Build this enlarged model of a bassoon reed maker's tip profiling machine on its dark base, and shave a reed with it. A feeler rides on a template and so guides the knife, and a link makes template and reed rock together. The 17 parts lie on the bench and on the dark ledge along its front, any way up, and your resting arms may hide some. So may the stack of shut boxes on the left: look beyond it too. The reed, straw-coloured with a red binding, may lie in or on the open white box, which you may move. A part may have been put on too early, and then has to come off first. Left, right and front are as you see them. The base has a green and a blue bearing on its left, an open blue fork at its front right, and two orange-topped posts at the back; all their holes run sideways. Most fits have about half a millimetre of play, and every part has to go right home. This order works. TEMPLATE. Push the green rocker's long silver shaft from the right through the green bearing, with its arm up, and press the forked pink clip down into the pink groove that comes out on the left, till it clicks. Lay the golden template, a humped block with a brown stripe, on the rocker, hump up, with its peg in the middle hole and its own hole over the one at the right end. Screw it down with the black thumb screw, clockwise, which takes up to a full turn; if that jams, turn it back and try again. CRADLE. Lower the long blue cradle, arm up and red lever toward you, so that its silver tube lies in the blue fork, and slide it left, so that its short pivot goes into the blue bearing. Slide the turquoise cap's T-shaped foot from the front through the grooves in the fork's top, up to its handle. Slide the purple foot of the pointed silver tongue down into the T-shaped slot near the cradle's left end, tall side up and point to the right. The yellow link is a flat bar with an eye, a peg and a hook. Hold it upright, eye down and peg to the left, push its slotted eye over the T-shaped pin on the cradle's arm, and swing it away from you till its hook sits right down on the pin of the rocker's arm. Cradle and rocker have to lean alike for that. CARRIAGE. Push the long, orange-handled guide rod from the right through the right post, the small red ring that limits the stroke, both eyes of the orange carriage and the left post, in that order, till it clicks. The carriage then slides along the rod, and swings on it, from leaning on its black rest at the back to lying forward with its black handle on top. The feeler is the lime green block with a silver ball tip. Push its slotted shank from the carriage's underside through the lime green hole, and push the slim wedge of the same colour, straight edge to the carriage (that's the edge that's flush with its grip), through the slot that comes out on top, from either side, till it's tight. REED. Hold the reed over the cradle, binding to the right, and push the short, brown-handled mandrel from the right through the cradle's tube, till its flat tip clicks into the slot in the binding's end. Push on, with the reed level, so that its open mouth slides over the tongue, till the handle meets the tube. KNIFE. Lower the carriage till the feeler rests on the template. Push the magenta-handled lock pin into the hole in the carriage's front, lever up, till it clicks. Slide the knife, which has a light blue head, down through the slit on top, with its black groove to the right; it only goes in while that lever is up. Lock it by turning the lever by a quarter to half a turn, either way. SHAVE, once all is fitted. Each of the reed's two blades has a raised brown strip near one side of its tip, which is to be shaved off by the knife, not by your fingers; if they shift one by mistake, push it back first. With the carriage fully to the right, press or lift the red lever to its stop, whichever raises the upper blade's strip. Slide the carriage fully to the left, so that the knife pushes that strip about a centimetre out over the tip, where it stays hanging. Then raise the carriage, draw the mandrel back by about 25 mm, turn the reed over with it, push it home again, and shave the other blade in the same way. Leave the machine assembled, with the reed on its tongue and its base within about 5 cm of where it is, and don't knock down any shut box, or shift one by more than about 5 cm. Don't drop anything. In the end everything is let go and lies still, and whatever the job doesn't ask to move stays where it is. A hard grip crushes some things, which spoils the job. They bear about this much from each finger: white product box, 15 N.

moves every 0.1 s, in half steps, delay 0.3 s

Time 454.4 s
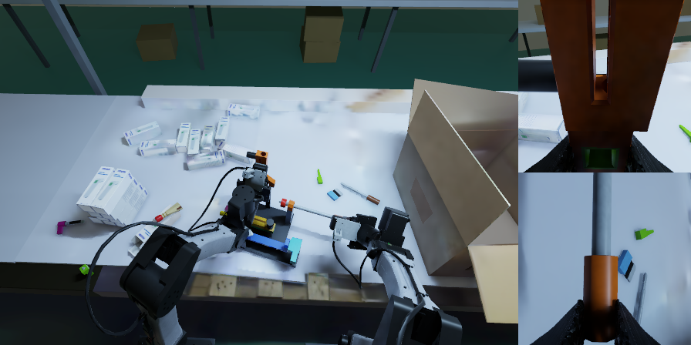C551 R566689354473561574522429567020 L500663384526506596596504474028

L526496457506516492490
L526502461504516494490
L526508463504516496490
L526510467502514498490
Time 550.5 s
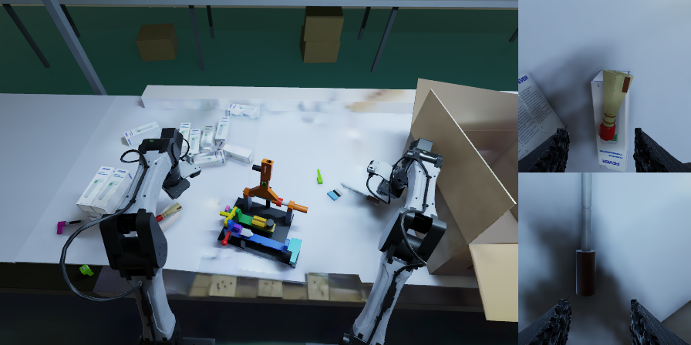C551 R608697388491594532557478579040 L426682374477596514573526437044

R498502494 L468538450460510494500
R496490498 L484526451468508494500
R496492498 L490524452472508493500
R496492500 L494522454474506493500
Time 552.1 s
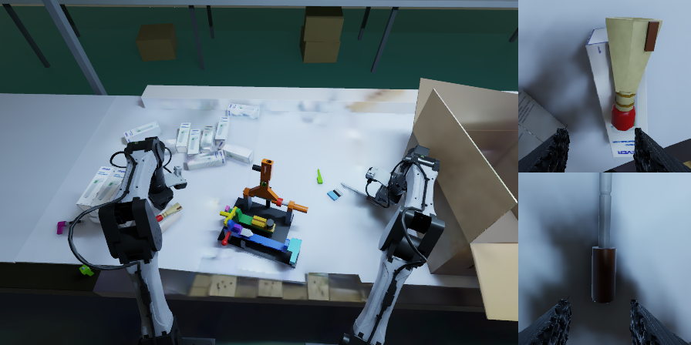C551 R608704385488596526558486580040 L413692370480598494568509427044

R500490504 L503512470484500497500
R500490504 L501508480490500498500
R500492504 L502504490494500498500
R500492504 L502500496
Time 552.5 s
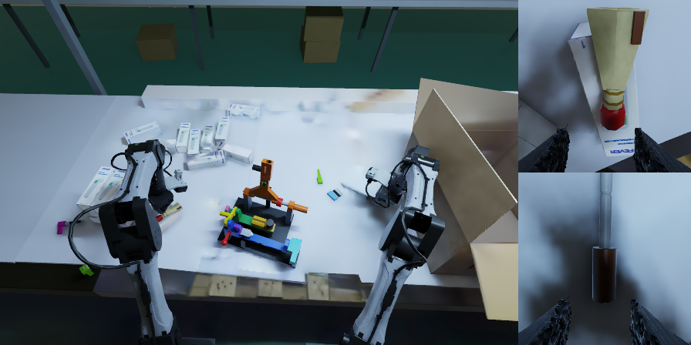C551 R608704385488596526558486580040 L413694366482598488567504426044

R500494504
hold
hold
hold
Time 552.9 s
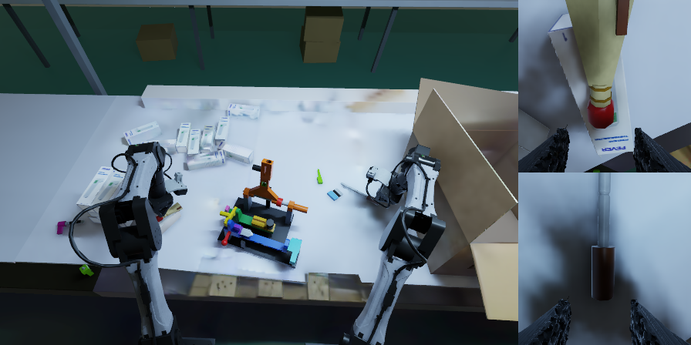C551 R608703385488596527558485580040 L413695364483597484567500426044

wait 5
R500506504
R500510504
R500514504500500498495
R498518502498500498495
R498522504498500498495
R498524502
R498528502
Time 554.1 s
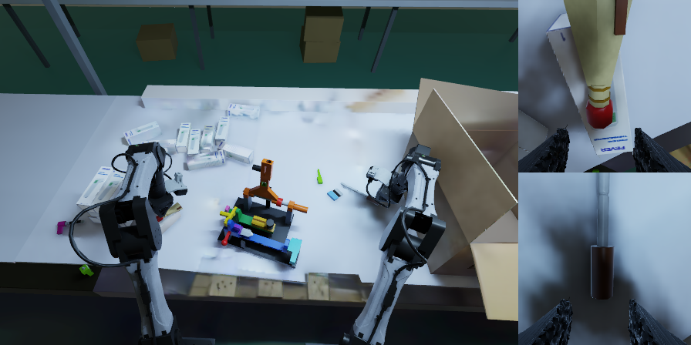C551 R608703385488596527558485580037 L414695364483597484567500426044

R498532502
R496532502
R496532502496502498500
R496534500496502498495
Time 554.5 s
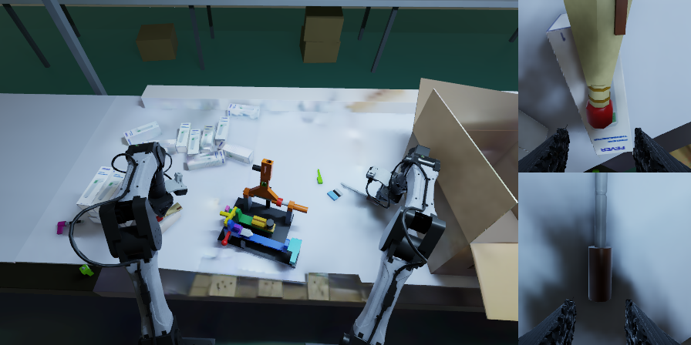C551 R609704386488595527558484580034 L414695364483597484567500426044

R498532500496502498495
R498532502
R498528504
R498530504
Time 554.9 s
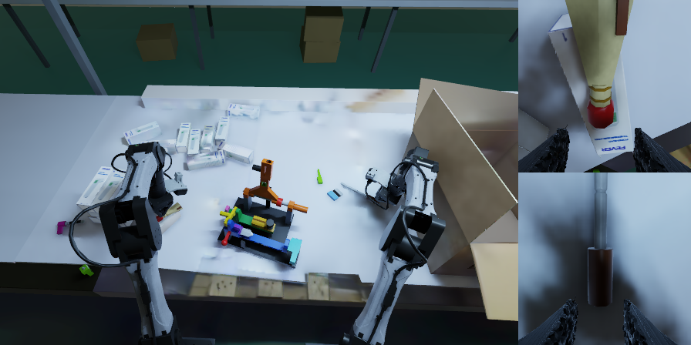C551 R609706386488595527559484579031 L414695364483597484567500426044

R498534500
R496538500
R496542500494500498500
R496540502494500498500
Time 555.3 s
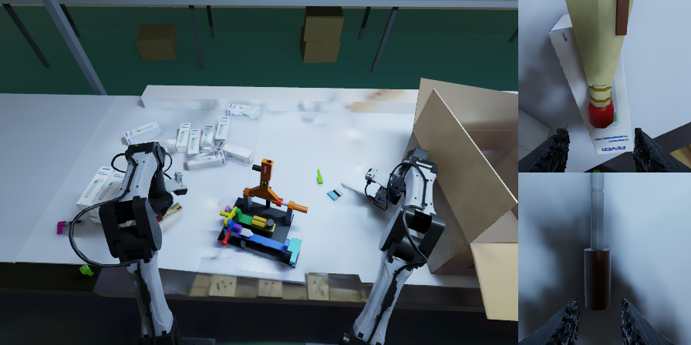C551 R609707386489595528559483579030 L414695364483597484567500426044

R494542502
R494546502494500498500
R492550502492500500500
R492552500492500500500
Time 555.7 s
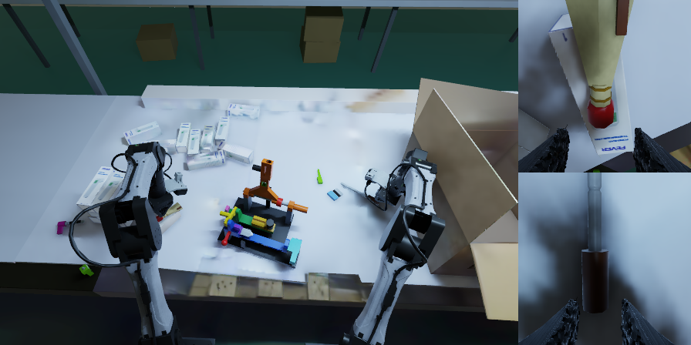C551 R609708387489595529559483579029 L414695364483597484567500426044

R490554500492500500500
R490558502492500500500
R488562501490500500500
R488560501490500500500
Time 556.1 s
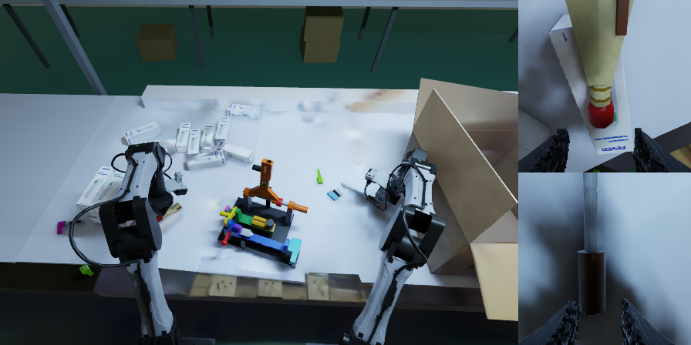C551 R610708387490595530560482578029 L414695364483597484567500426044

R486560499490498500500
R486560497488498501500
R486560495488498501500
R486558495488498501500
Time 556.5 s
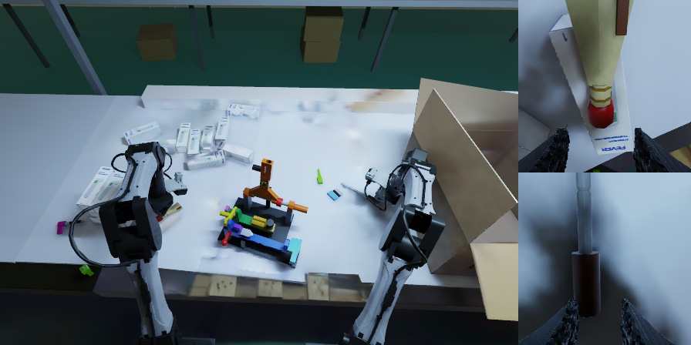C551 R610708388490595531560480578029 L414695364483597484567500426044

R486558495488498501500
R488554495488498501500
R494542492490500500500
R502520494
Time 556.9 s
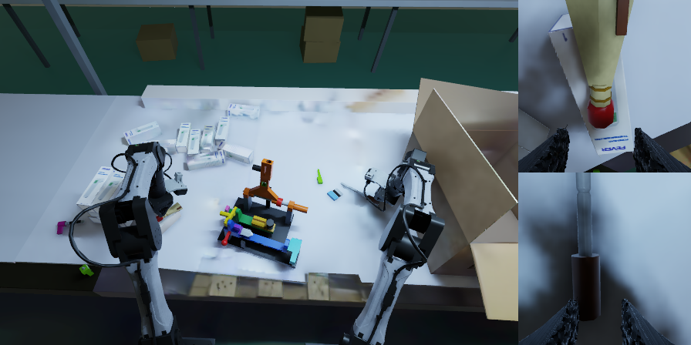C551 R609709388490595531560481578029 L414695364483597484567500426044

R506502498
R506496500
R506496500
R506496500
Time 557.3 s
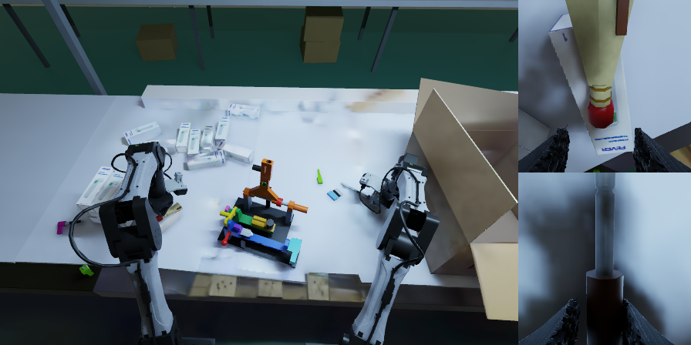C551 R607716388489596526559485579029 L414695364483597484567500426044

R506496500
R506496500
R506496500
R506496500
R506496500
R506496500
R504496500502500500471
R504496500502500500471
R502496500502500500481
R498496500502500502481
R498496500500500502481
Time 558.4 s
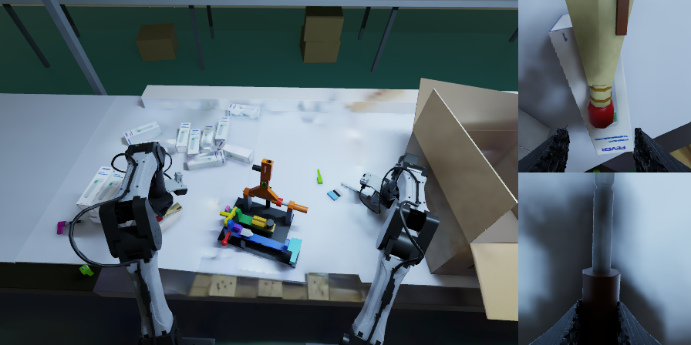C551 R608716387490596526559485579020 L414695364483597484567500426044

R498496500
R496496500
R496496500
R498496500
R498496500
R498496502
R498496504
R498496502
R498496502
R498496502
R498496502
R498496502
R498496502
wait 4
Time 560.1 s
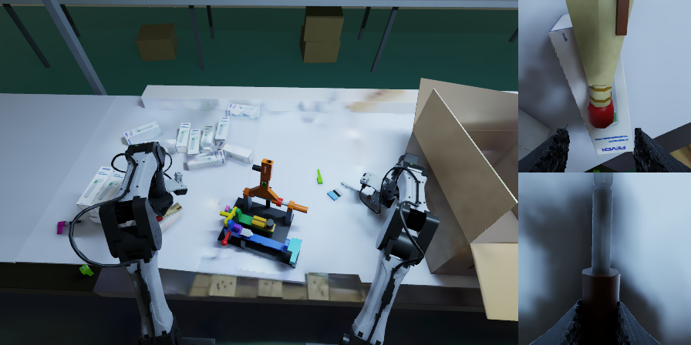C551 R608716388490596526559484579020 L414695364483597484567500426044

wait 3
R500486500
R500468500
R500438498502498500490
R498418494
R482402467502494500490
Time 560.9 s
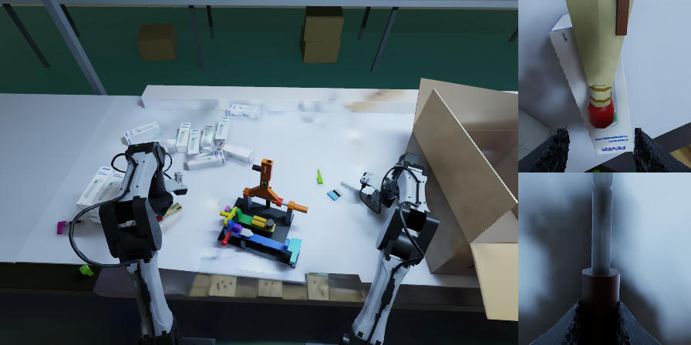C551 R608714388490596527559484579020 L414695364483597484567500426044

R469390443504488498490
R453394408504484498490
R449372402514480491490
R456382414521480489490
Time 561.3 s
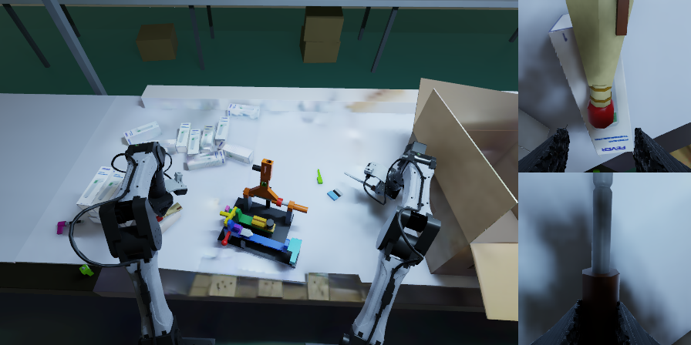C551 R607702388490595529559482579020 L414695364483597484567500426044

R465406430523482487490
R471438439521484489490
R482466459516486491490
R482474455516488491490
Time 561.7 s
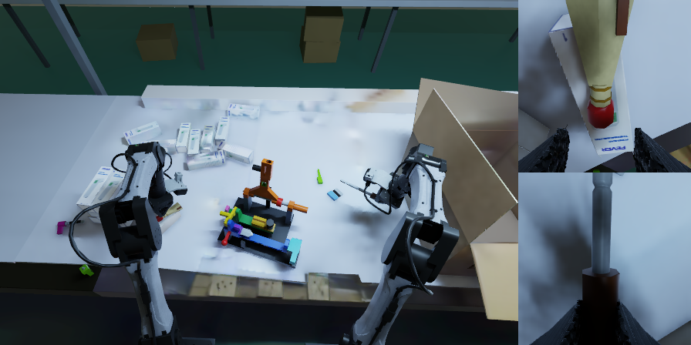C551 R598687371488595528554483583020 L414695364483597484567500426044

R477474449519488489490
R467474430519486489490
R478466451519488489490
R480472457521488487490
